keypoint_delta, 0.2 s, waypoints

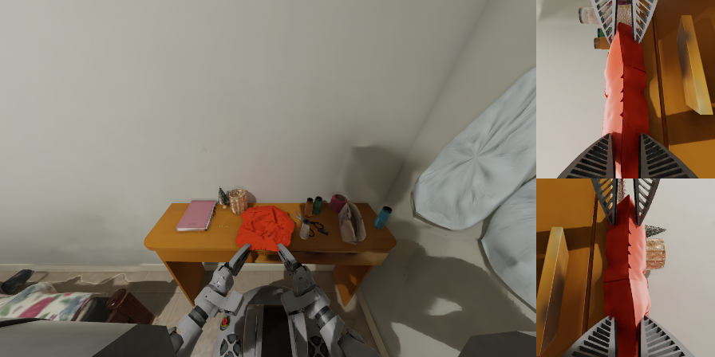R 52 602 390, -47 -1 88, 0 -100 0, 22. L -88 603 389, 48 0 88, 0 100 1, 25. Base. Camera 626, 0 54 84, 100 0 0

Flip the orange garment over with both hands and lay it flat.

R500501499500493501500504501 L500500500500495500500505500 B499500500
